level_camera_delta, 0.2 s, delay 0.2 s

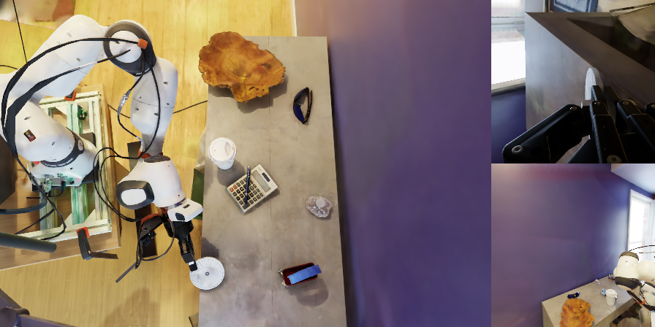R -153 1139 37, 25 54 -81, -16 84 51, 9. Camera 1192, 0 95 30, 100 0 0

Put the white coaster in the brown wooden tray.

R502453510499500500491
